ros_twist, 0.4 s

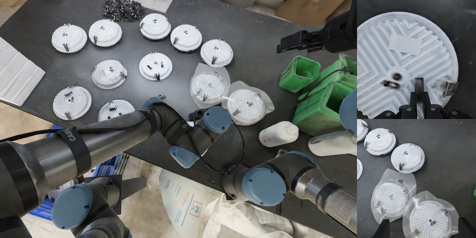R 370 -367 424, 48 0 -88, -2 -100 -1, 88. L 193 -139 52, 0 0 -100, 20 -98 0, 10. Camera 74 -5 760, 32 -6 -95, -8 -100 4

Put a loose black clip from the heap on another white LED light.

right_twist: {linear: {x: 0.000, y: 0.000, z: 0.000}, angular: {x: 0.00, y: 0.00, z: 0.00}}
right_gripper: {position: 0.088}
left_twist: {linear: {x: -0.002, y: 0.002, z: 0.002}, angular: {x: 0.00, y: 0.00, z: 0.00}}
left_gripper: {position: 0.028}
